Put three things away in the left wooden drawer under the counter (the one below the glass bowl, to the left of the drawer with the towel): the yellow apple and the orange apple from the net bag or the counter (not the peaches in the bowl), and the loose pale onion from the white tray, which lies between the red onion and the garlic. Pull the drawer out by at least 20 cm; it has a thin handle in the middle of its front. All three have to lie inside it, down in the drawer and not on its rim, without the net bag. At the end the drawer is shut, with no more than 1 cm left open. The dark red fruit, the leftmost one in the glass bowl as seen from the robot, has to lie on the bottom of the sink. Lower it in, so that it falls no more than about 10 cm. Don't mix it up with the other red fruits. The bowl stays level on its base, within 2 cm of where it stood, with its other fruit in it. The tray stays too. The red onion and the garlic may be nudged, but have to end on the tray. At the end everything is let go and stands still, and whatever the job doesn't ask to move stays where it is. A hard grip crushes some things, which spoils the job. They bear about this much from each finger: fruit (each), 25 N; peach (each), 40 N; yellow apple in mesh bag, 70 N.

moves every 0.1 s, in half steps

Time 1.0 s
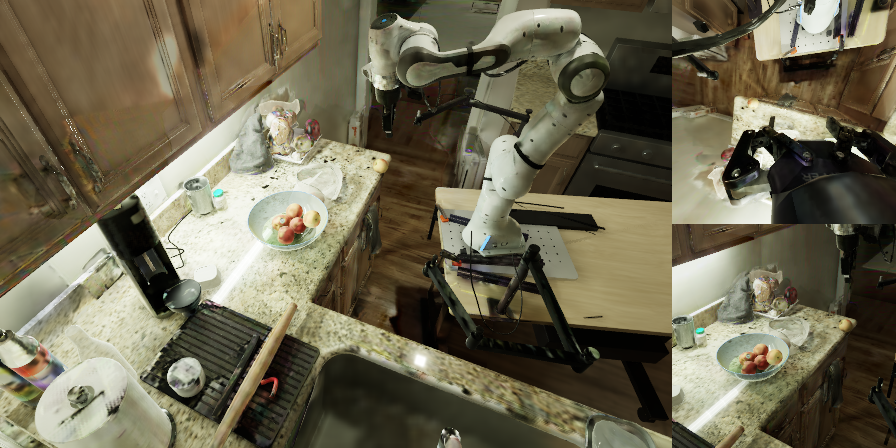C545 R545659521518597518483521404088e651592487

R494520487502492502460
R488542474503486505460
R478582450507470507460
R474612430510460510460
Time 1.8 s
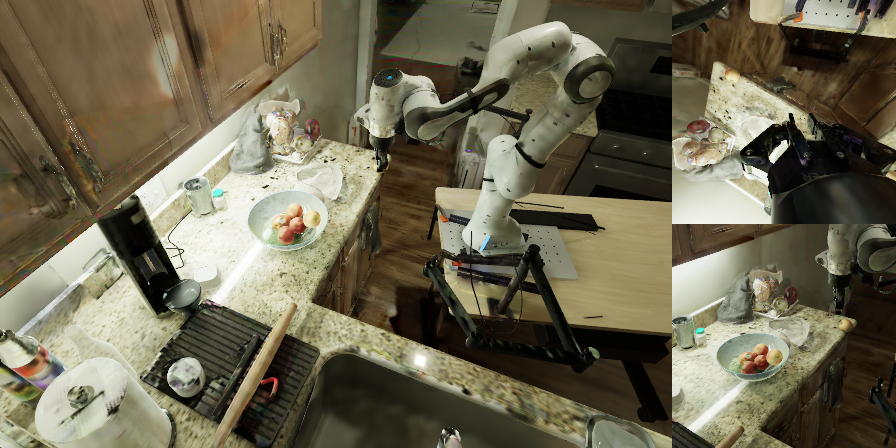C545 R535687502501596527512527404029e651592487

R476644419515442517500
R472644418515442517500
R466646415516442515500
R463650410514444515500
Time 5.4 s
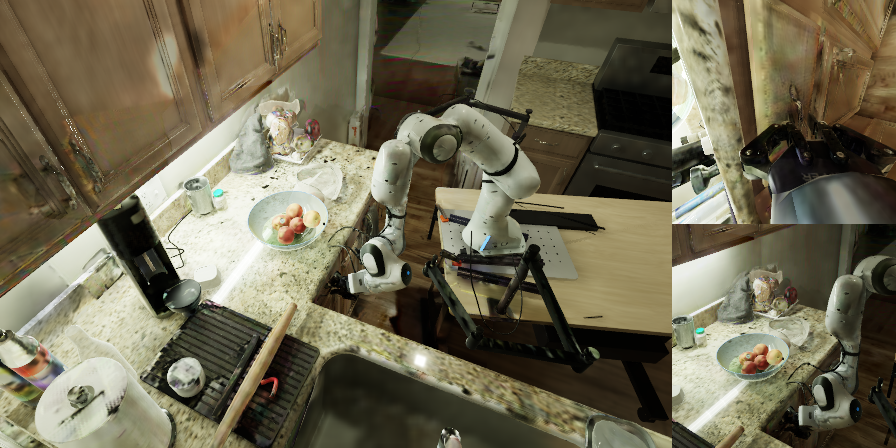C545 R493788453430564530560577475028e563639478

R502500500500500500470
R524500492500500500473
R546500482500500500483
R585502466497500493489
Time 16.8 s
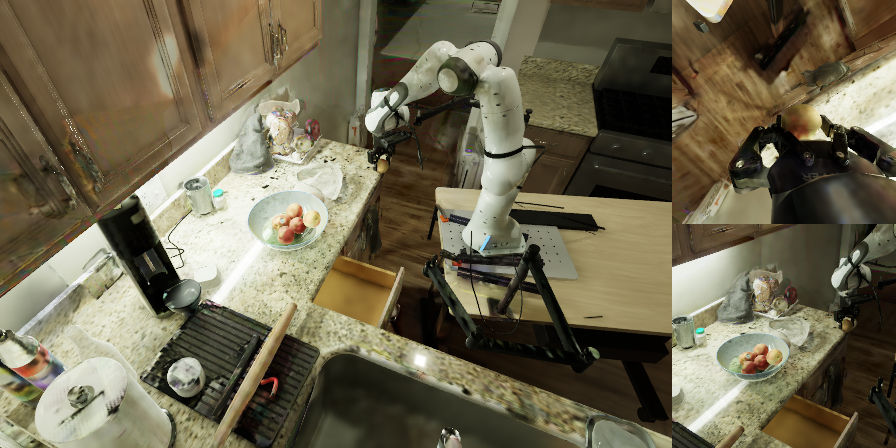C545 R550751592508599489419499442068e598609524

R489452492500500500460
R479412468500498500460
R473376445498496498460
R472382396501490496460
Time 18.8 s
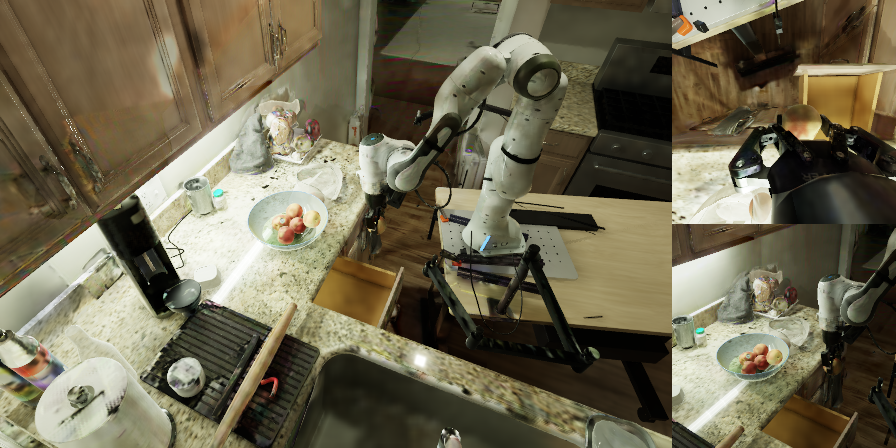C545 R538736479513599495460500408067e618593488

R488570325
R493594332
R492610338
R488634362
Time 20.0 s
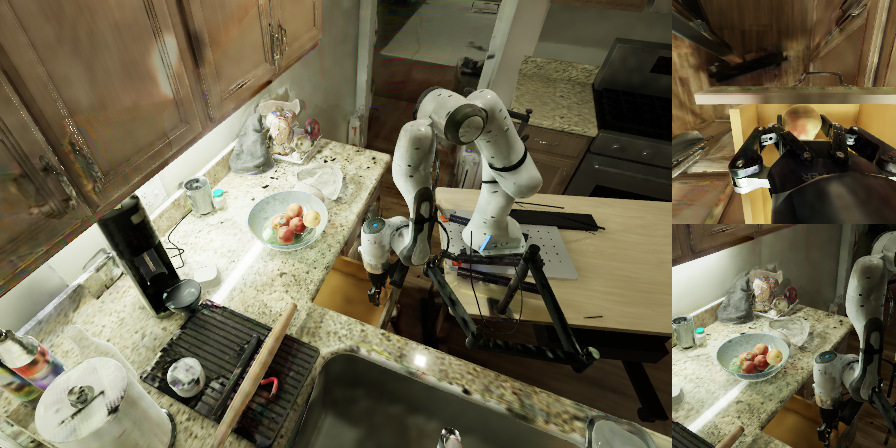C545 R541787442514599493460499408067e575622476

R476546496
R478524500
R481514503
R483512503
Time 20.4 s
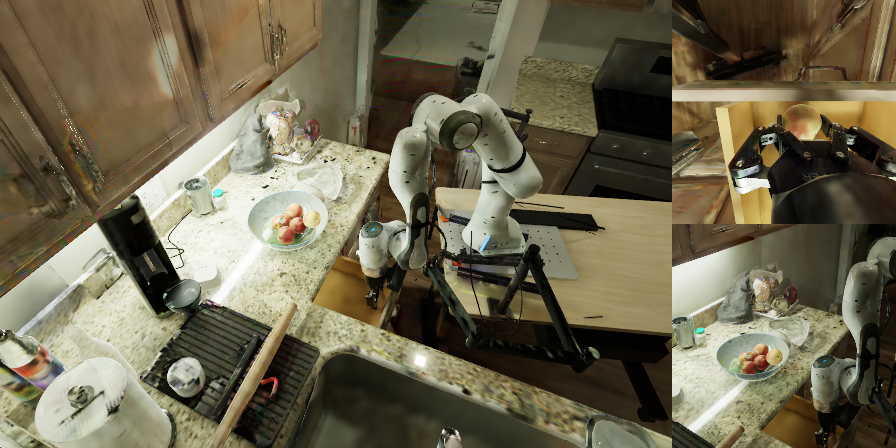C545 R539790442513599493461499408067e572625475

R489514502
R496512499
R500510500
R502506500
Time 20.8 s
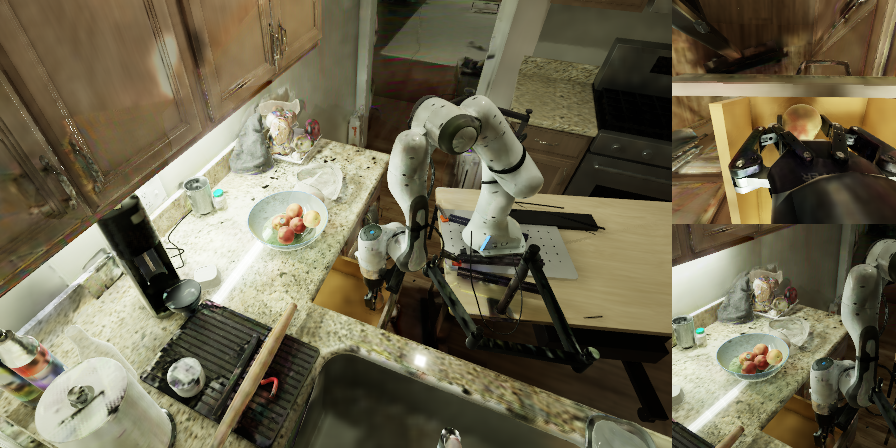C545 R538792442512599495461500408067e572626473

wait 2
R502496502
R502496500
R502496500
R502496500
R502496500
R502496500
R502496500
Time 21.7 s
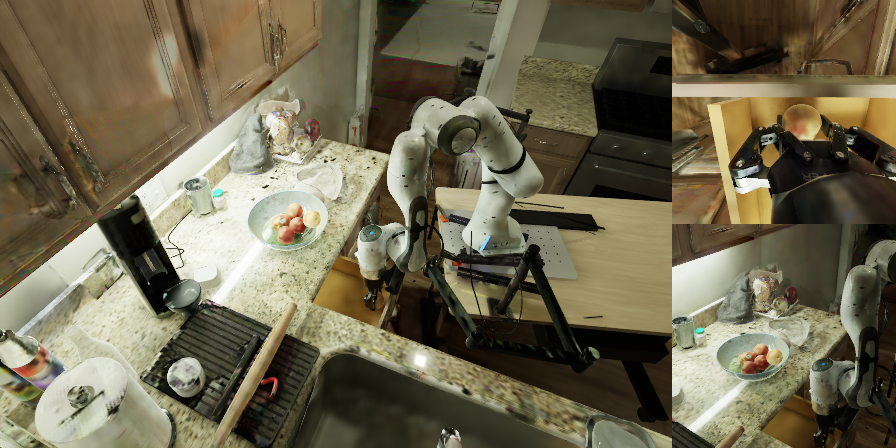C545 R538792442513599495461500408067e571627473

R500494500498498500514
R500494500498498500513
R500470500498498500513
R500446500498500500507
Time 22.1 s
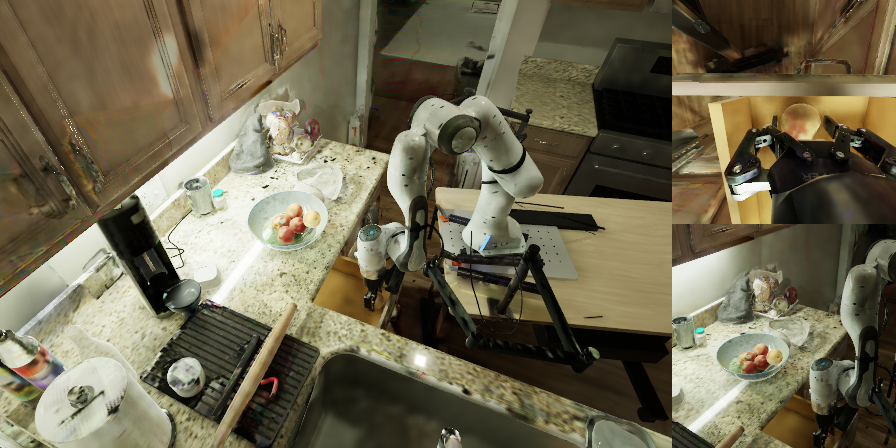C545 R537791442513599495461500408080e572625474

R502402500496502499500
R508366501496504499500
R513330504492510499500
R519308507490514498500
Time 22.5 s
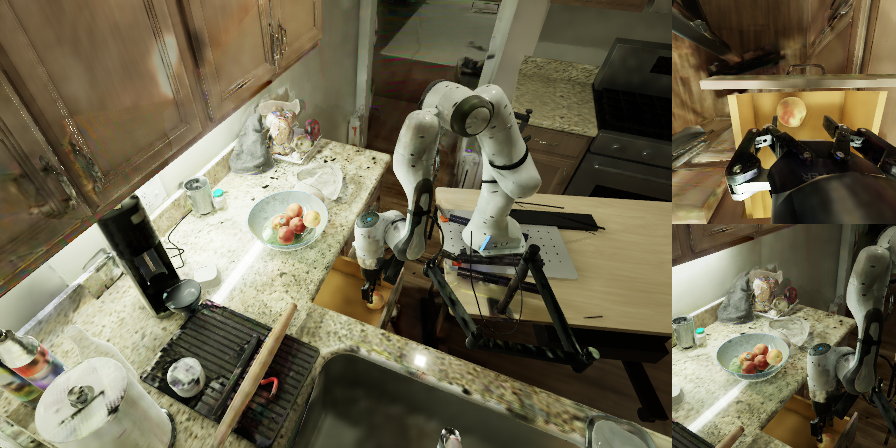C545 R535775440513599492458498409080e581615479

R520298516488516498500
R520298526488516498500
R509312554486518498500
R497326577482522499500
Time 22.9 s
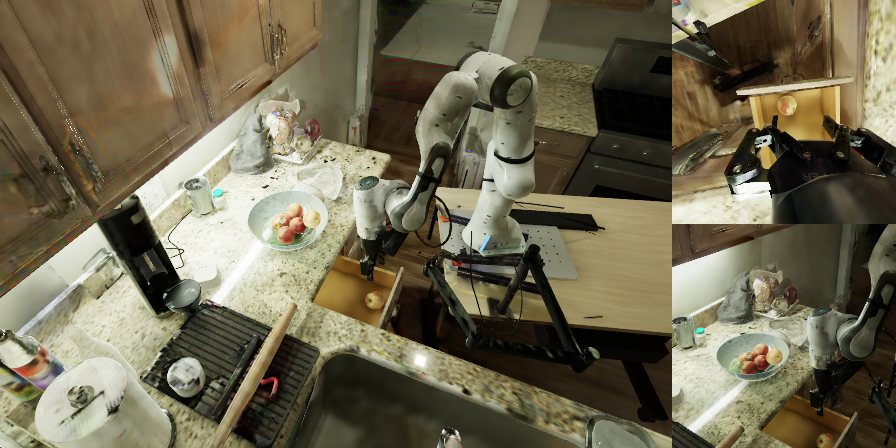C545 R534746443515598484449494414080e601599485

R478364612478528498500
R464396636476530500500
R453436654474532499500
R443464661472532497500
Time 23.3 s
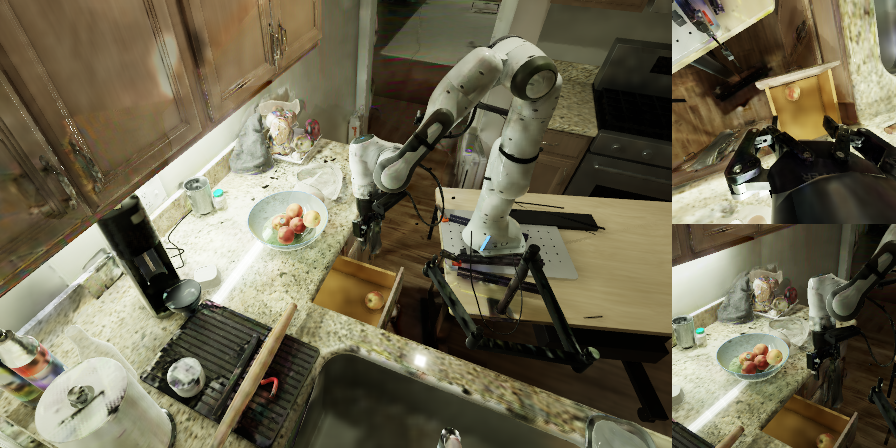C545 R529729464513596473435488425080e615594488

R434480659470532497500
R422486655470532497500
R414490653470532499500
R408494652470532499500
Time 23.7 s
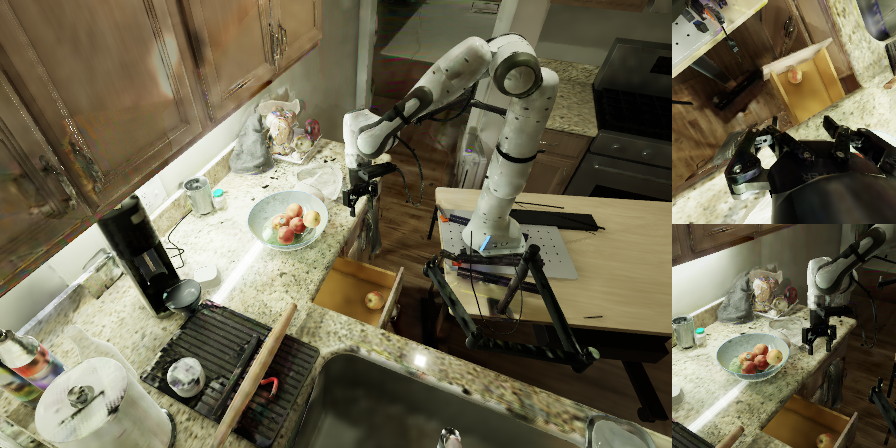C545 R522724490509592461423482439080e612595495

R404498654468532498500
R402500655468532498500
R399500659468532498500
R396502663470532499500
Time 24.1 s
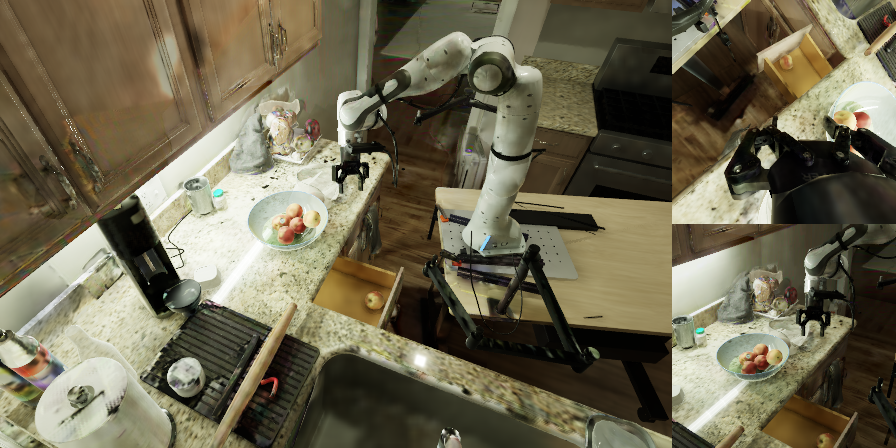C545 R513721515503586449413477456080e604600506

R396504665470532499500
R394504666470534499500
R387518661468536498500
R377532659468538496500
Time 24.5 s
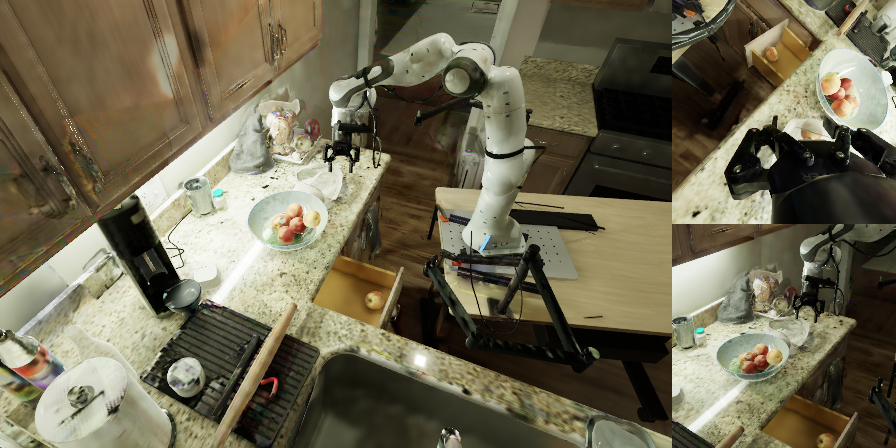C545 R502718539495579439407475475080e594610519

R372572616470536497500
R369606575472534497500
R387616529478524498500
R407606500484518499500
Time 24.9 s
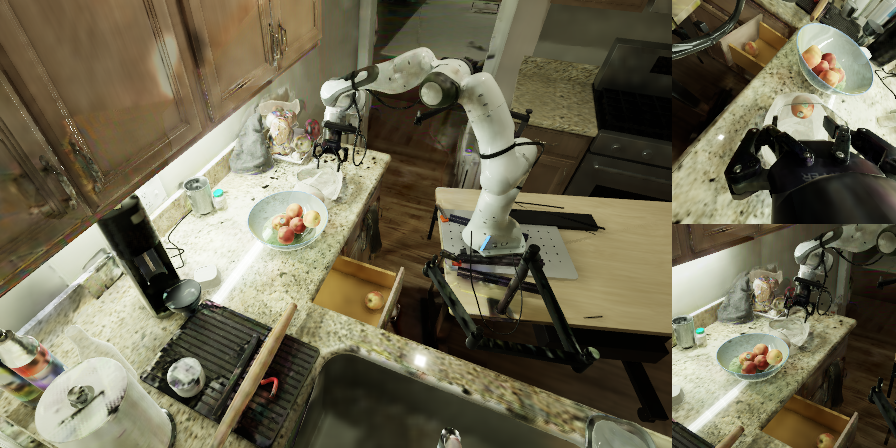C545 R490728551488572432404475491080e584625531

R430572494490510500500
R448540497493508503500
R459520503497508504500
R469512505497508504500
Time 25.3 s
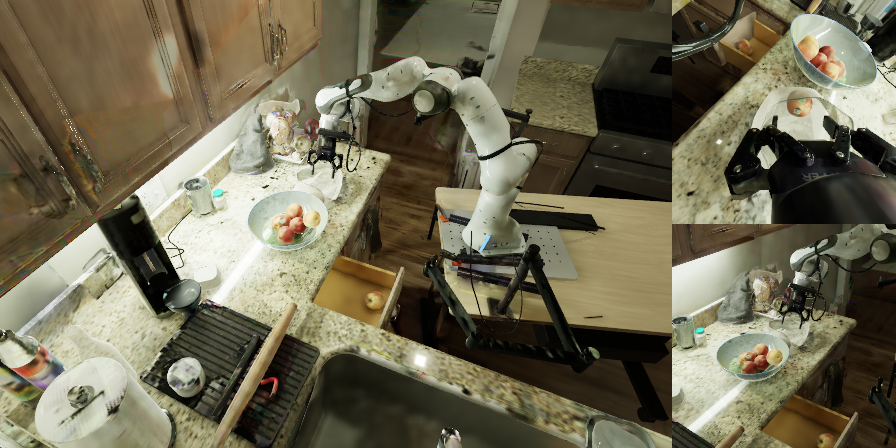C545 R485733550487571430403476493080e581631534

R473514501497506504500
R478516500497506504500
R482520499497504504500
R486518500
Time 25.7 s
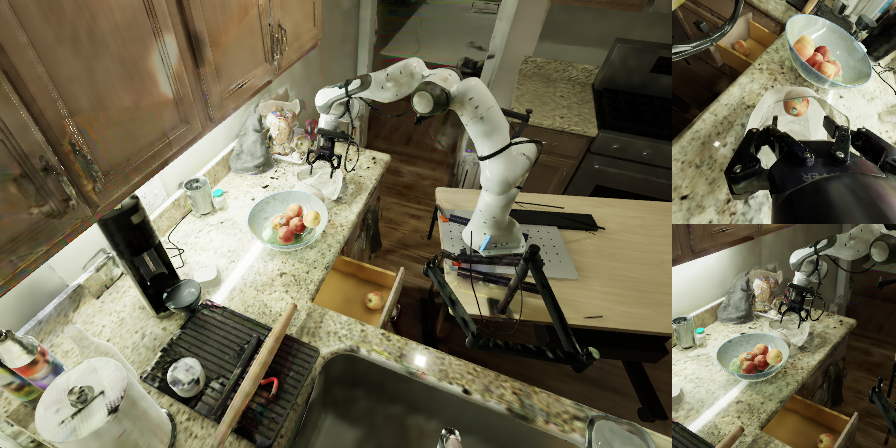C545 R483734550485569430403475496080e580632534

R489514502
R491506503
R496500501
R500496500
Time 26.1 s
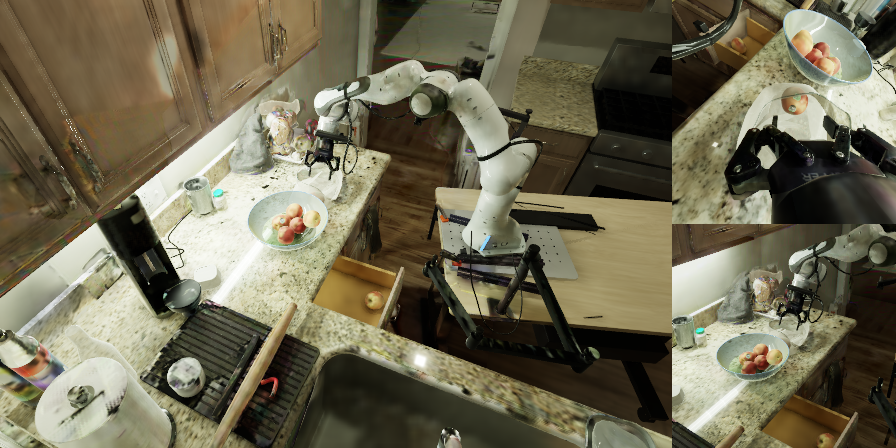C545 R482736550484569430403474497080e579634534

R502496500
R504496501
R504498499
R504498499
R504498499
R504498499
R504498499
R504498499
R501512484
R499526469501500496500
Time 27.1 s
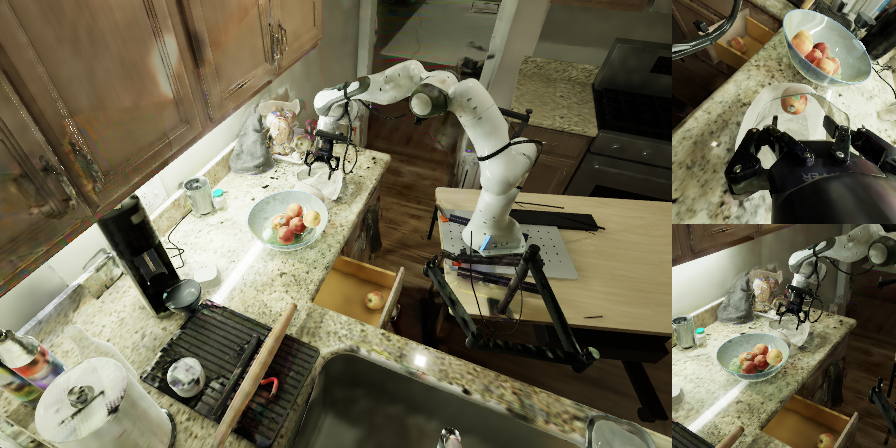C545 R481736550484569430404474496080e579634534

R496542453
R494554442
R493558438501502494500
R490558439501504496500
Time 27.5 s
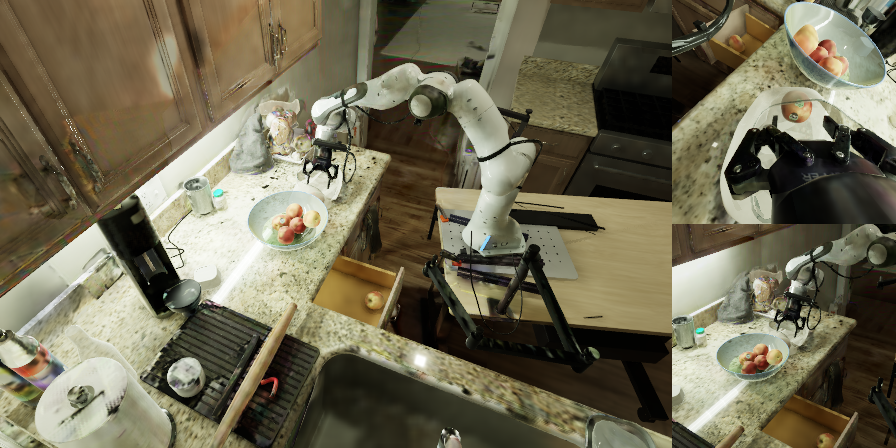C545 R480741543485570430403475495080e578634532

R493552448
R493544456
R496536465
R497530471
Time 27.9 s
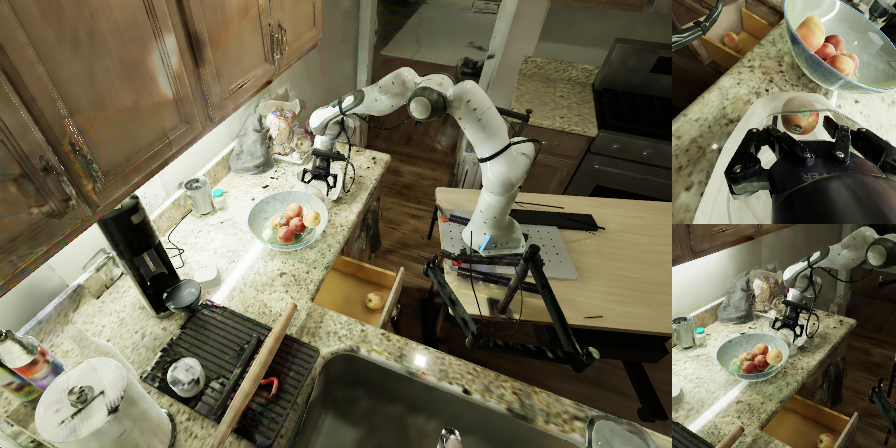C545 R479748535486571431403476496080e576635530

R497522481
R498516489
R499510496
R498508498
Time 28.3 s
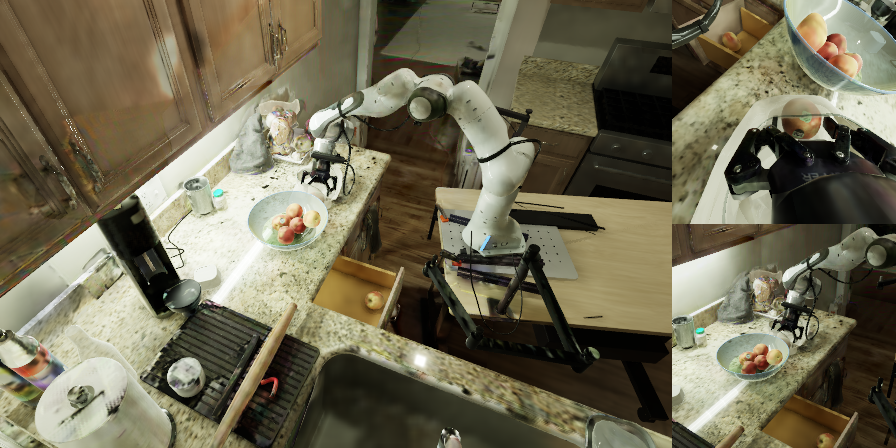C545 R479749534485571431403476496080e575635529

R498508498
R498508498
R500508498
R500504500
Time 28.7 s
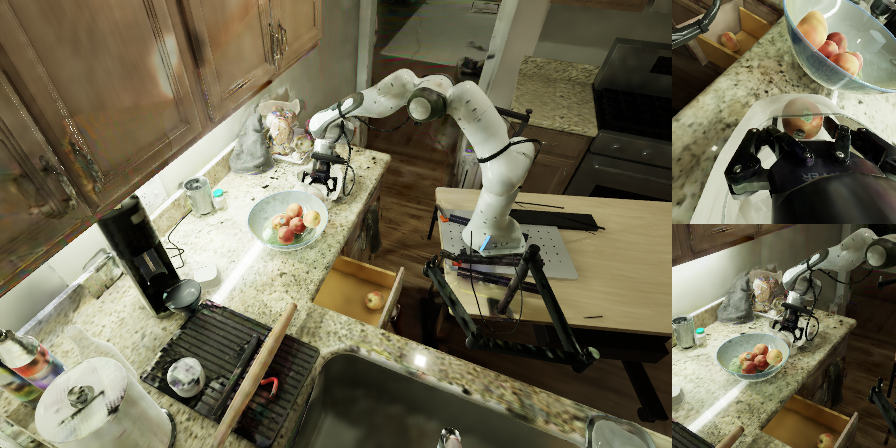C545 R479750533485570431403476497080e575635530

hold
hold
hold
hold
R498498500500500498460
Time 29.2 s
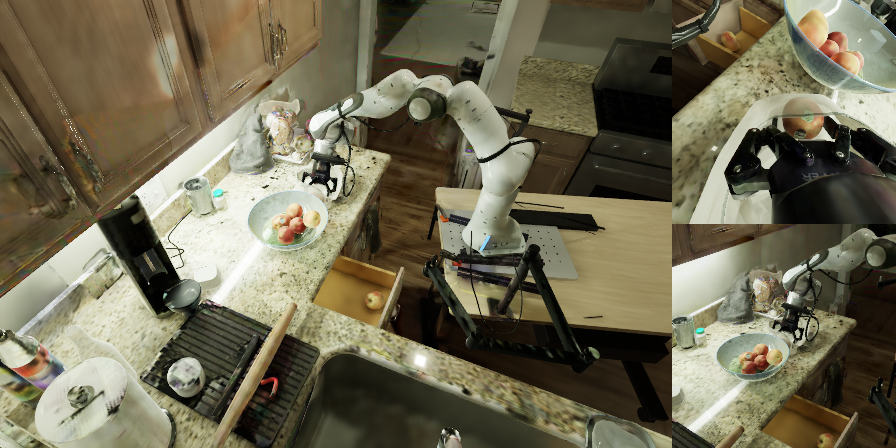C545 R479750533485570431403476497078e575635530

R498498502500500498460
R498498502500500498460
R498498502500500498460
R496496510507500497460
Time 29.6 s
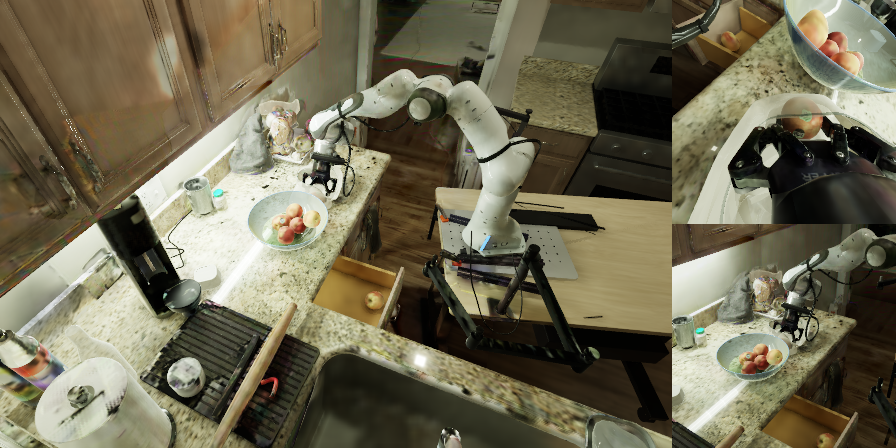C545 R479750533485570431403476497069e575635529

R495496519513502496460
R495494530521502496490
R498494536526504492490
R503492541530504491490
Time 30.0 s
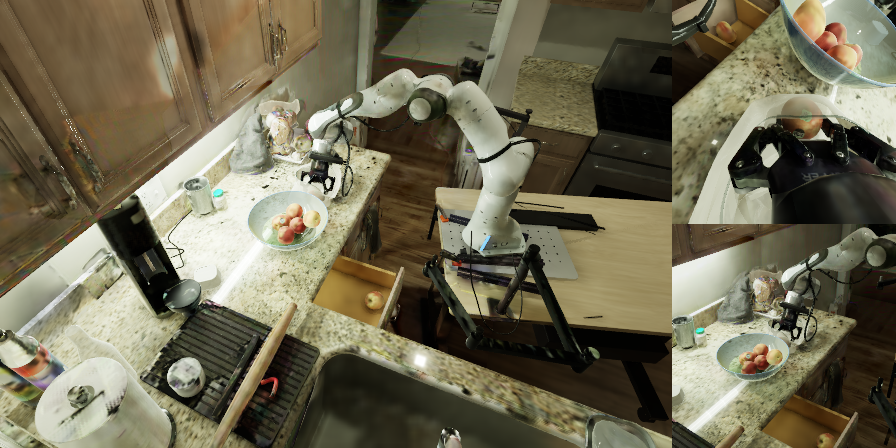C545 R477750536484575436403476497069e575634528

R509490542532504489490
R517486544535502486490
R525482543536502482490
R535478541538500480490
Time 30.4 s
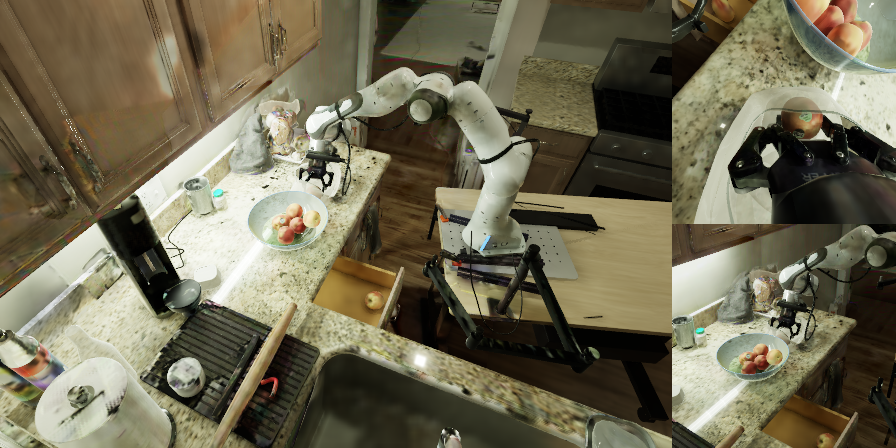C545 R476750543487585449402481494069e574632524

R542474540540500479490
R548470541543500475490
R552466542543500475490
R556442540546498471490
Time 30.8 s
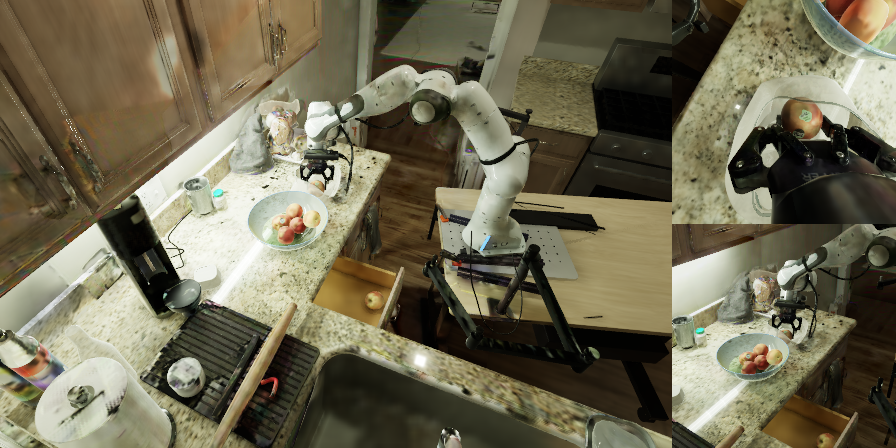C545 R479747549497594467401493490069e574628518

R558422539548494470490
R559388525541490473490
R557360508533488475490
R555368499522490479490
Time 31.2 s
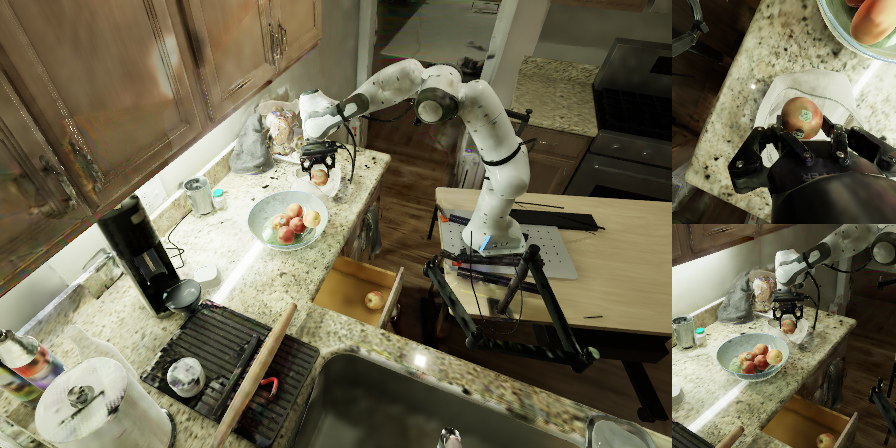C545 R483734552509599486401507485069e576622511

R551386499515492482490
R544430502510496488490
R538466505506498491490
R532490506503500492490
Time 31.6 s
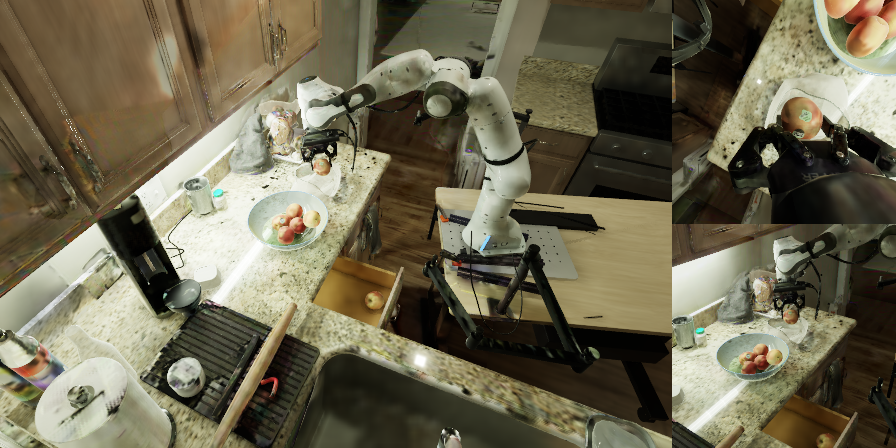C545 R486722552512599490402511482069e580617508

R530498505503502492490
R528496505503500492490
R524494504503500494490
R520492501
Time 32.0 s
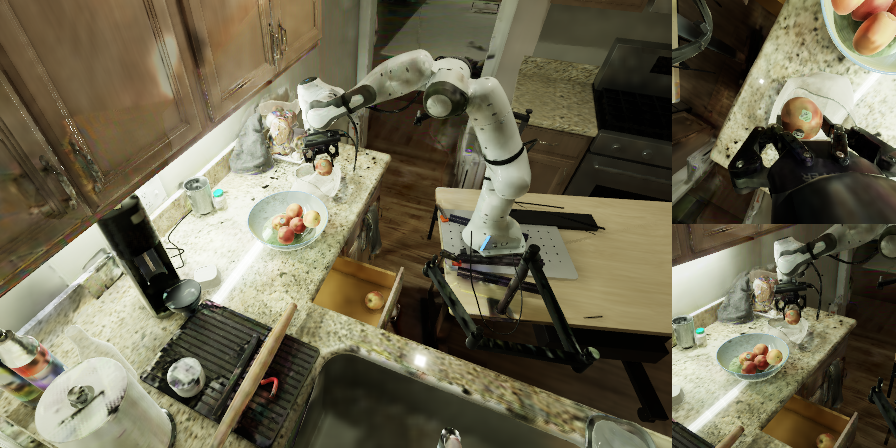C545 R488723553515599491402513482069e580616508

R514490498
R509490497
R505492497
R502496498
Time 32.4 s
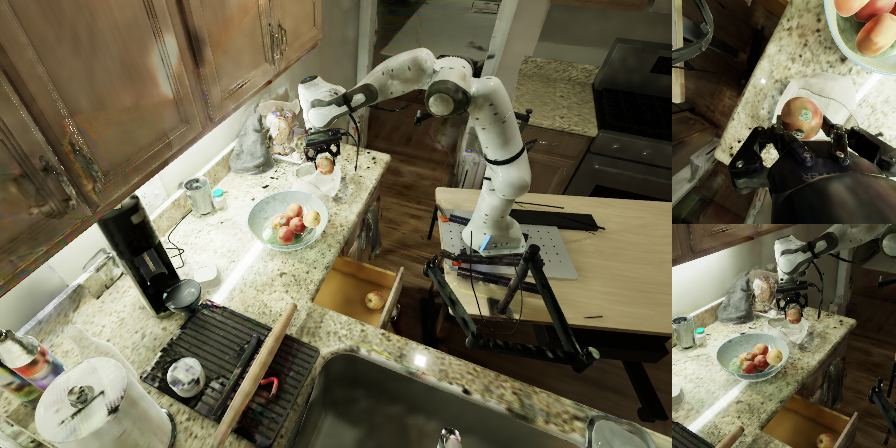C545 R489722552515598492403514482069e581615508

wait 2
R498504502
R496504501
R496502501
R496502501
R496502501
R496502501
R496502501
R515498484500490500490
R532494467500480502490
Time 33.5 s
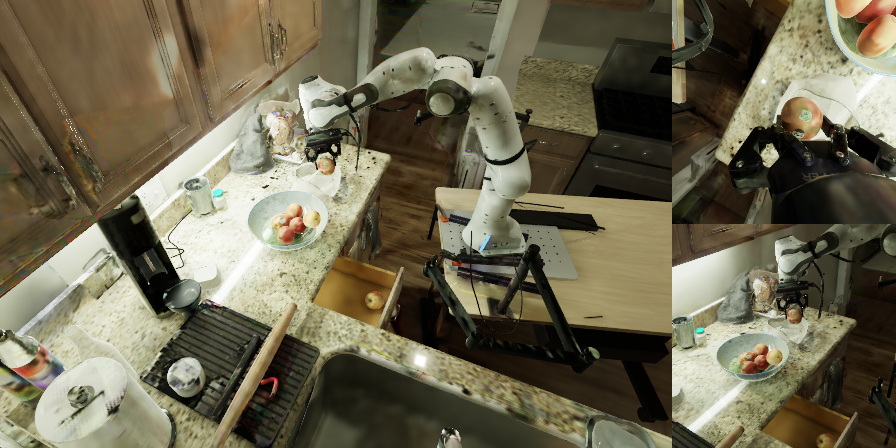C545 R490722552516598492403514481069e582614507

R567490429499462506490
R596482395499446508490
R614478358496434511490
R624476335496426511490
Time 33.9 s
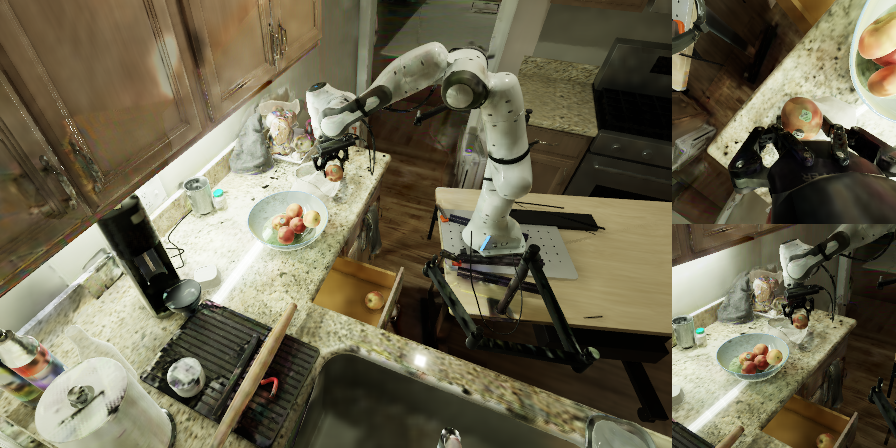C545 R499722539516599495410513459069e591606502

R619484320496424513490
R609494316496422513490
R589506315496424513490
R571516315496426513490
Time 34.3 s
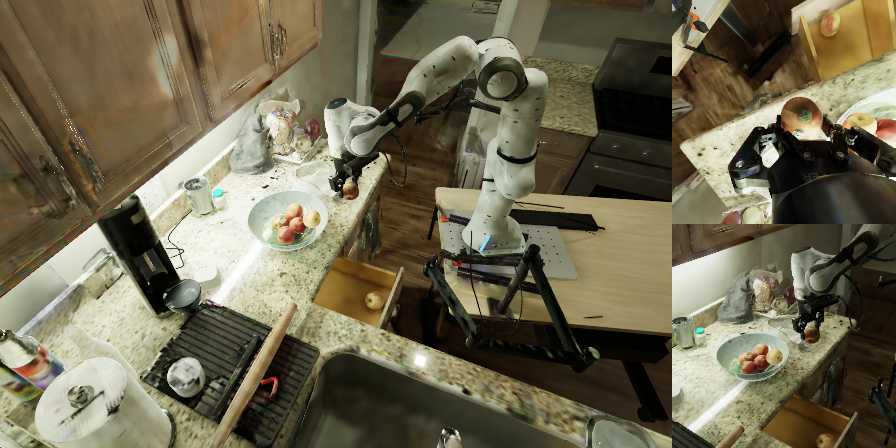C545 R513722510513599498431508428069e606597494

R552522318498430514490
R540526320498432514490
R529528322498432514490
R525528326496432511490
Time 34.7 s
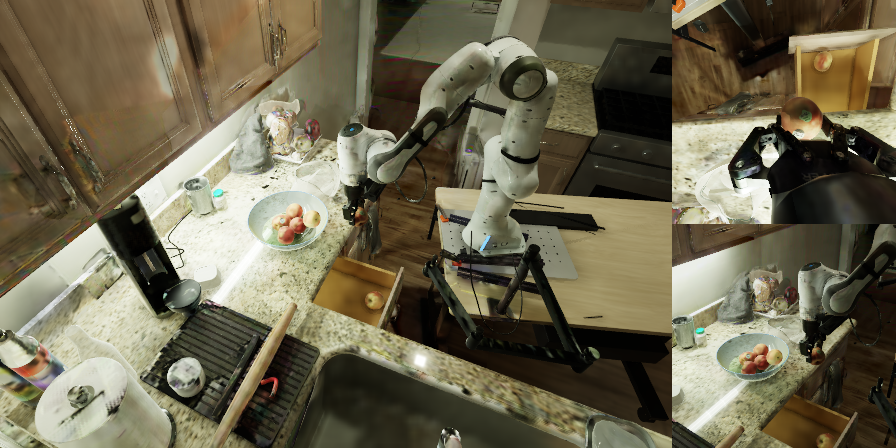C545 R519727481508600500458504409069e612595489

R520530327496434511490
R516530326496434511490
R511546331498436512490
R507566335498440510490
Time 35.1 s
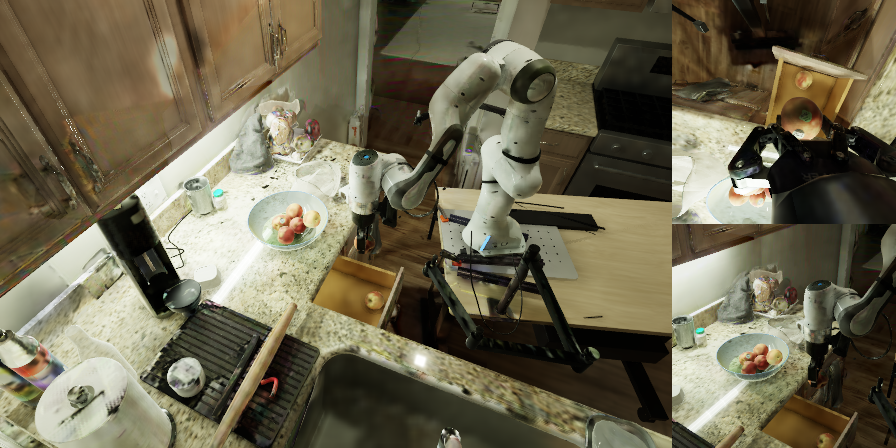C545 R523732454503600501489502401069e611596483

R499602358497448508490
R493632377497456506490
R483660414498470502490
R472676438498482500490
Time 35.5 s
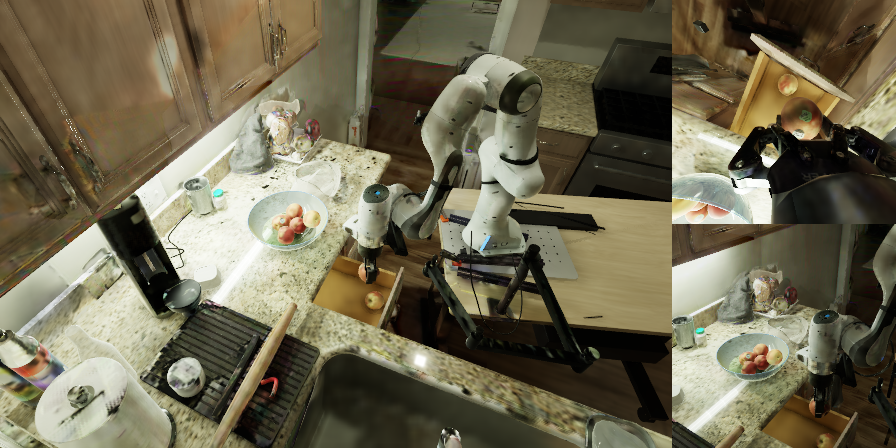C545 R527748437500600501511501401069e599602477

R465684455496492499490
R461688467
R462680475
R463672477
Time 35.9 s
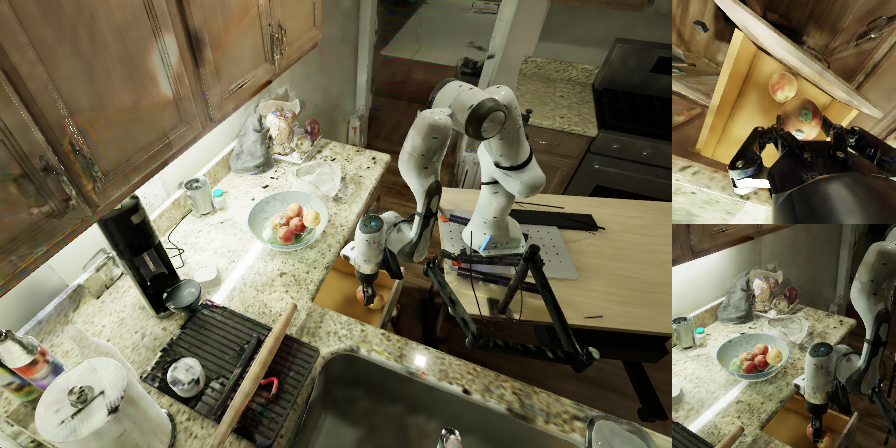C545 R526774433501600500514500401069e582616470

R467640480
R469610482
R470568487
R473538491
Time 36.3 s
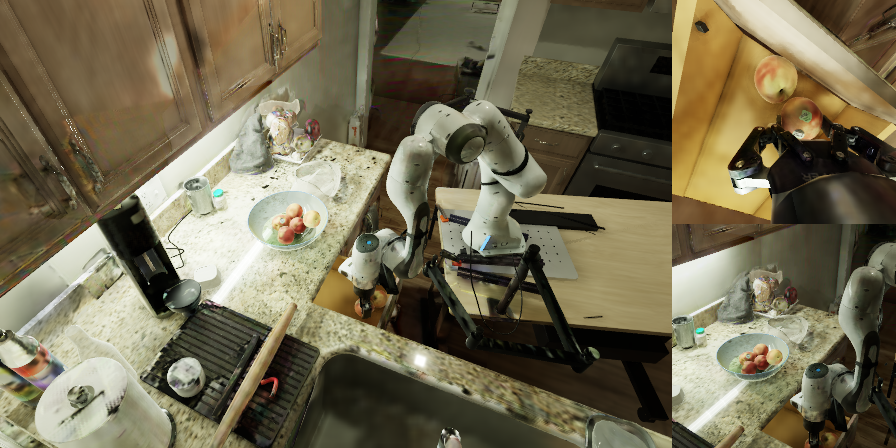C545 R525789432502600500514500401069e573628465

R475516494
R476504496
R480502497
R484504497
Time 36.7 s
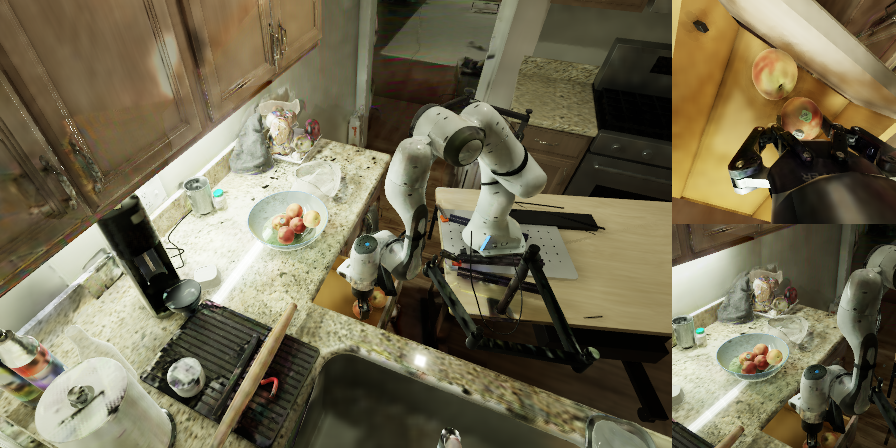C545 R523790431501600500513500401069e572629465

R488504498
R492506499
R496506499
R498504500
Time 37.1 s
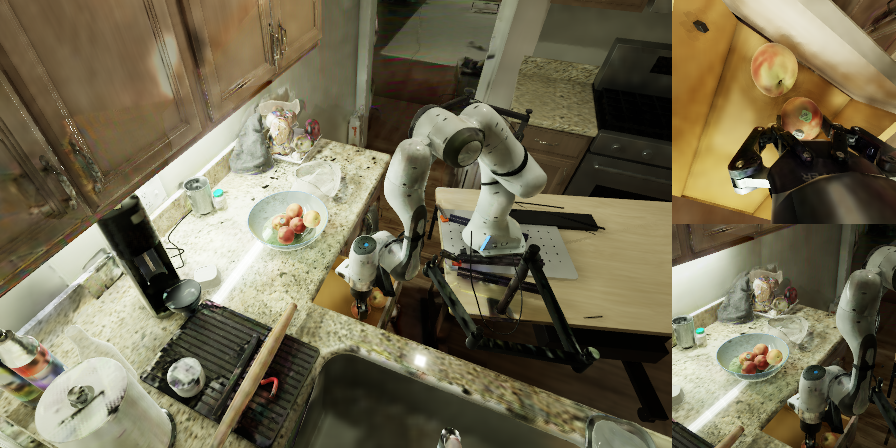C545 R522790431500600500513500401069e572630465

R500502500
hold
hold
hold
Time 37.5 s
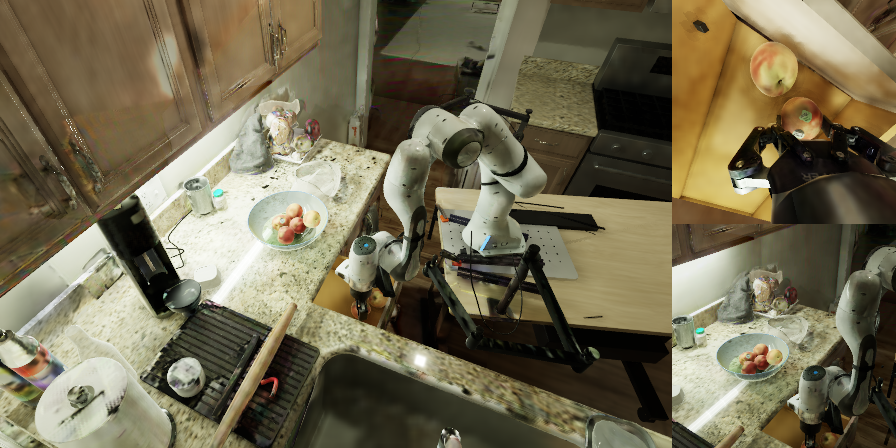C545 R522791431500600500513500401069e572630465

R502498500500500500514
R502498500500500500514
R502472500500500500514
R502446500500500500507
